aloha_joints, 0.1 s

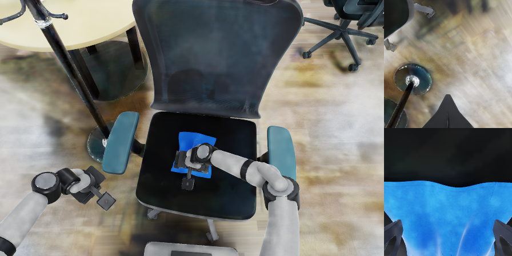R joints -72 13 -90 -75 -35 -18 -55, 455 21 45, 18 -3 -98, 10 99 -1, 89. L joints -73 103 -78 -123 -13 -22 -65, 277 338 203, 1 0 -100, -83 56 -1, 0. Camera 44 7 1123, 48 2 -88, 7 -100 1
[-1.281, 1.797, -1.356, -2.146, -0.225, -0.380, -1.142, 0.00, -1.250, 0.226, -1.564, -1.304, -0.611, -0.308, -0.962, 0.99]

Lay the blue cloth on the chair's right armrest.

[-1.281, 1.797, -1.356, -2.146, -0.225, -0.380, -1.142, 0.00, -1.216, 0.198, -1.559, -1.255, -0.637, -0.326, -0.940, 0.99]
